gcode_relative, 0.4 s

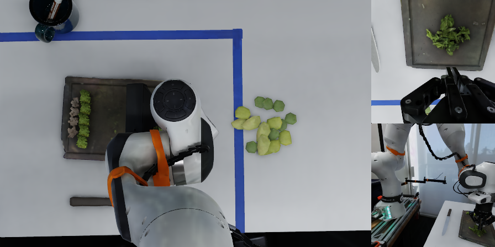R 530 -30 91, -1 0 -100, 99 -17 -1, 8. Camera 450 -32 1117, 7 -1 -100, -15 -99 0

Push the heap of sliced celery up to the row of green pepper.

G91 G1 X1.2 Y-0.4 Z-10.8 A0.0 B0.1 C1.3 S8.0
